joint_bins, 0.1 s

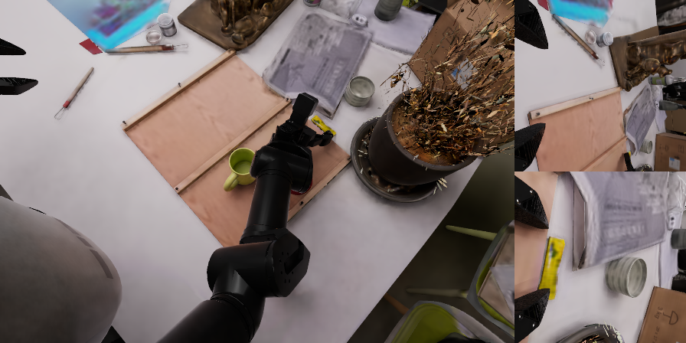R joints -44 -6 50 -40 -46 15 -29, 681 -135 14, 79 -10 -61, -2 -99 13, 77. L joints 33 8 61 -141 0 46 -78, 264 452 253, 75 -29 -60, -37 -93 -2, 92. Camera 223 -243 797, 26 20 -94, 61 -80 0

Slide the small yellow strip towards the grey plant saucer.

128 127 130 127 129 130 128 170 128 128 128 128 128 128 128 255
